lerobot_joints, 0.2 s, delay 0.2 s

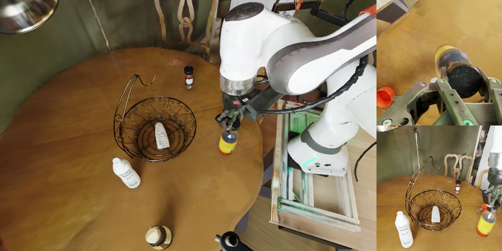R joints 29 -28 -15 -155 -1 122 48, 323 107 220, -16 7 -98, 53 85 -2, 39. Camera 363 465 732, 16 -52 -84, -95 -30 0
{"j1.pos": 29.1, "j2.pos": -27.8, "j3.pos": -14.6, "j4.pos": -154.7, "j5.pos": -0.7, "j6.pos": 121.5, "j7.pos": 48.4, "grip.pos": 44}

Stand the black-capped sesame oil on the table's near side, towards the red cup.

{"j1.pos": 28.9, "j2.pos": -26.0, "j3.pos": -16.2, "j4.pos": -156.8, "j5.pos": -0.3, "j6.pos": 126.2, "j7.pos": 46.5, "grip.pos": 0}
